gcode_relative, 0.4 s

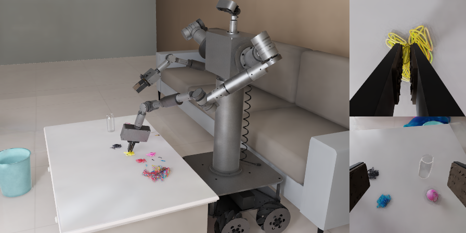R 377 -437 292, 80 1 -60, -2 -100 -4, 78. L 506 -126 32, 21 -33 -92, -97 1 -23, 6. Camera 895 1678 897, -32 -88 -34, -94 34 0

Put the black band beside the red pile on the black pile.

T2 G91 G1 X-4.7 Y-3.7 Z-0.6 A0.0 B0.1 C-0.2 S21.2
